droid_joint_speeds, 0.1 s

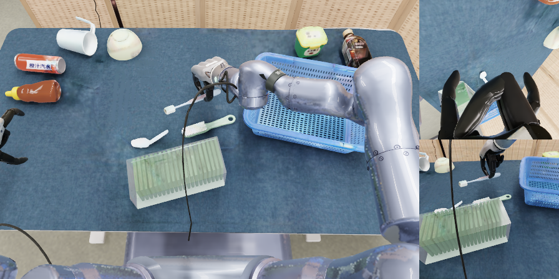R joints 82 -93 34 -68 37 36 -113, 506 0 88, -33 36 -87, 88 44 -15, 11, tips -26 100 105, -48 111 131, -46 76 90, -56 72 72, -63 75 50. L joints -8 -66 -4 -93 81 81 5, 348 435 158, 40 -53 -75, 89 5 45, 96, tips 30 74 132, 43 155 136, 39 78 82, 46 78 64, 56 80 46. Camera -2 -6 795, 47 -1 -88, -2 -100 0

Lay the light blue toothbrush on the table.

[-0.04, -0.42, -0.08, 0.62, -0.15, -0.33, -0.05, 1.00, 0.000, 0.000, 0.000, 0.000, 0.000, 0.000, 0.000, 0.000, 0.000, 0.000, 0.000, 0.000, 0.000, 0.000, 0.000, 0.00, 0.00, 0.00, 0.00, 0.00, 0.00, 0.00, 0.00, 0.000, 0.000, 0.000, 0.000, 0.000, 0.000, 0.000, 0.000, 0.000, 0.000, 0.000, 0.000, 0.000, 0.000, 0.000]
